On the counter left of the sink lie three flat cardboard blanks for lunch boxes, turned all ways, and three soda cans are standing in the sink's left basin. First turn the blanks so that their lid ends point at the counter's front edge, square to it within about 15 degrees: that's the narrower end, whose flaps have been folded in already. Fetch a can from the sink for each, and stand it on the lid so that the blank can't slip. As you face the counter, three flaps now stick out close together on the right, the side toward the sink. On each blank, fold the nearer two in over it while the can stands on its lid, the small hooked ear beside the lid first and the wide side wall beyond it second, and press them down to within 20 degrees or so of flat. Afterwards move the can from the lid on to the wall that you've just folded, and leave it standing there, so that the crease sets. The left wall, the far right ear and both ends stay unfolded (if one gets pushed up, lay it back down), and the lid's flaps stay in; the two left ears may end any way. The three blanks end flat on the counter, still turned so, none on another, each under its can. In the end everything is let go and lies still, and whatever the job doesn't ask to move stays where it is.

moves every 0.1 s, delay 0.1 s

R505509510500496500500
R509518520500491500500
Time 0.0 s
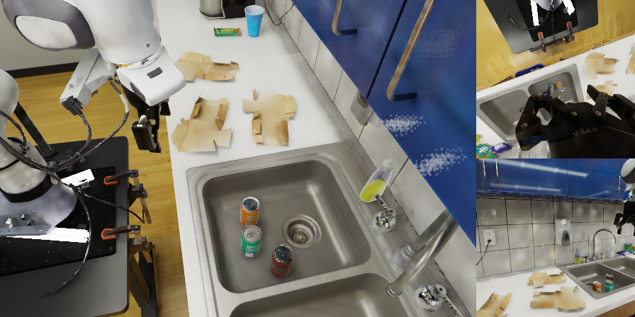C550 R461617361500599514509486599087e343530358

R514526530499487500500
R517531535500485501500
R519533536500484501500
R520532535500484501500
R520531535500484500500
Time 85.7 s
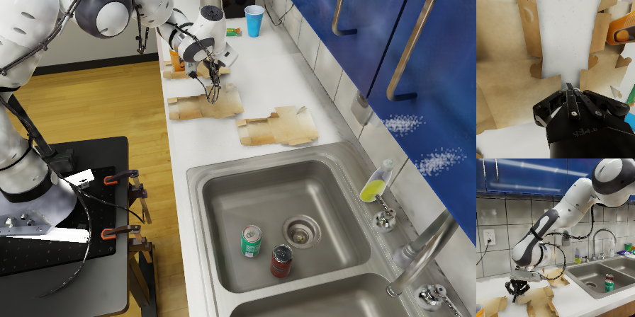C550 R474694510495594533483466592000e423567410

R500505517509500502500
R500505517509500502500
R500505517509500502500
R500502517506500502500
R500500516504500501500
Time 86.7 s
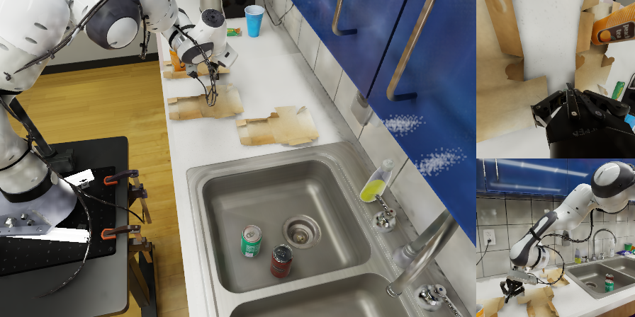C550 R473693518492590544483456588000e425571410

R498490515479501496500
R498490516475501495500
R499492517474502494500
R501498518475502494500
R504506519476502494500
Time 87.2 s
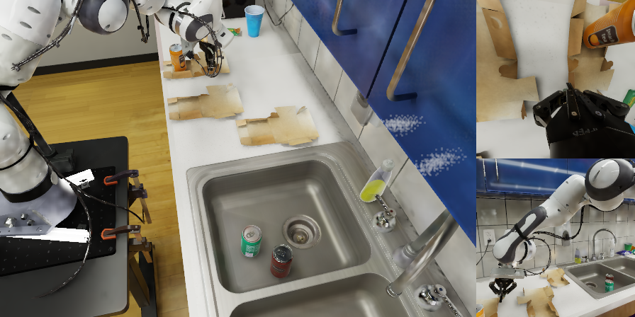C550 R470688524495598521480478596000e416573421

R506517518481502494500
R508523517486503494500
R509526515491503495500
R509525512495503495500
R509520509498502495500
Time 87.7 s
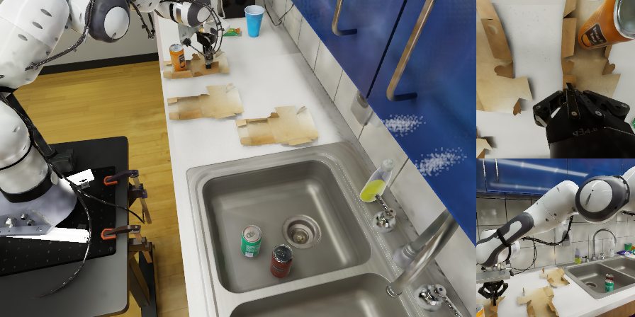C550 R468691530498600504479495598000e412584430

R507516507499502495500
R506511505499502495500
R506509505499502495500
R505508504498502496500
R505507503498502496500
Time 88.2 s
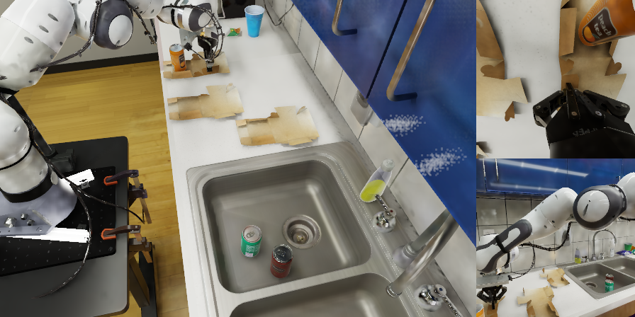C550 R469696531499600505480495598000e412589432

R505507503498502496500
R505506502498502496500
R504486502498495495500
R503467503498489495500
R498454503498484495540
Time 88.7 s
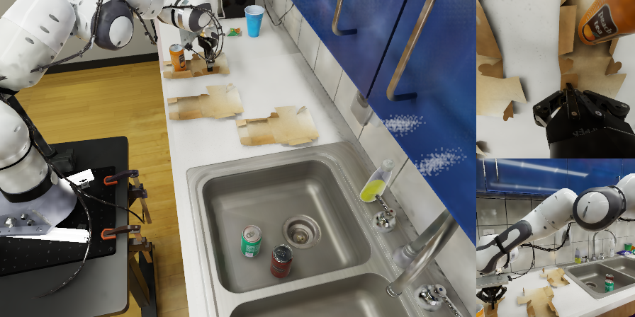C550 R470695532500600505478495597000e412589432

R493447500498482496540
R487448496497482497540
R484453493496483497540
R478459491495483497540
R475463490495482497540
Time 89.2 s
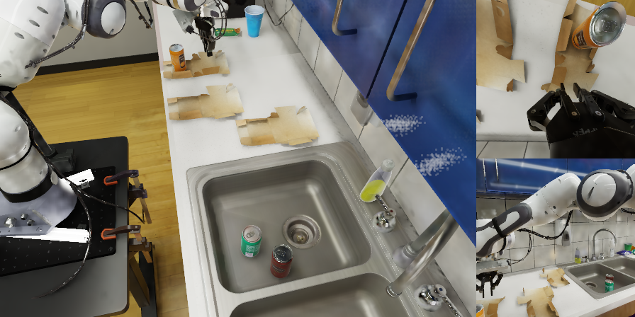C550 R468677536503600508458494590032e409580430

R468470490495482497540
R463474490495482497540
R461481489495483497534
R464487489496485497525
R469491489496488497516
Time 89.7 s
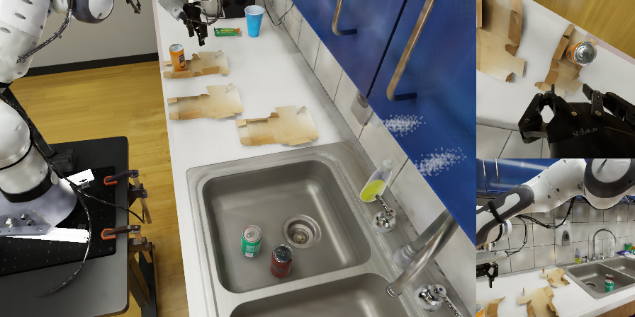C550 R457666538503600508439495579075e406571428

R481495489497492497508
R485496491498493497500
R488497492498494497500
R489497493498495497500
R489497494499495496500
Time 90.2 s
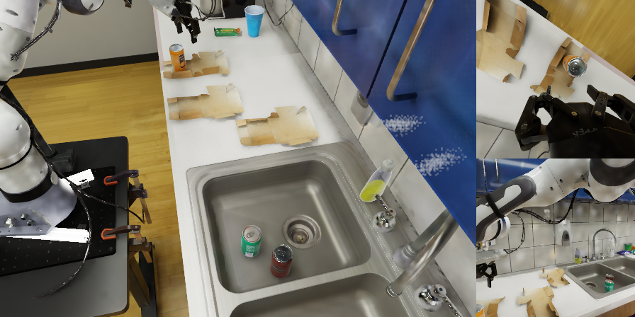C550 R449664537502600506432497573087e403566427

R490496495499495496500
R490496495499495496500
R490496495499496497500
R492496495499496497500
R495497494499497497500
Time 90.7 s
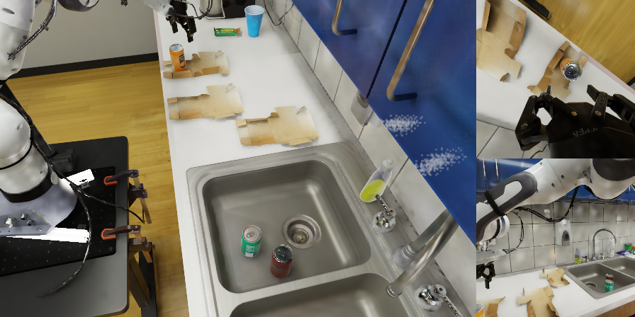C550 R445664538502600507428497569087e401564426

R498498494499498497500
R500499494499499497500
R500499495499499497500
R500499495499499497500
R500499496499500497500
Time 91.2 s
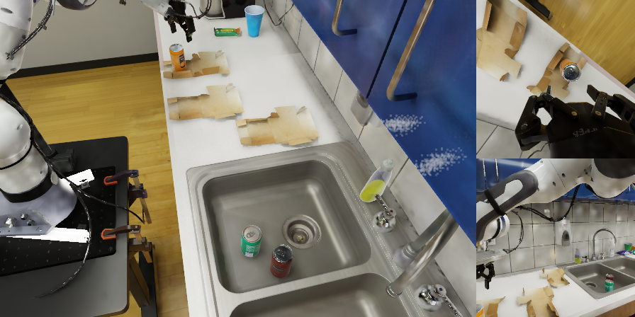C550 R444663537503600507427498568087e401563426

R499498497
R500499498
hold
hold
hold
